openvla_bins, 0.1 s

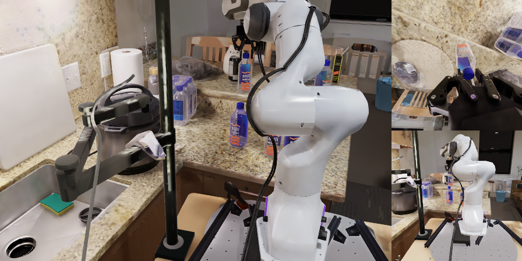R 228 -337 1584, 3 74 68, -100 -2 6, 45. Camera 823, 0 -90 -43

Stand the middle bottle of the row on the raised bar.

128 123 123 128 128 128 159
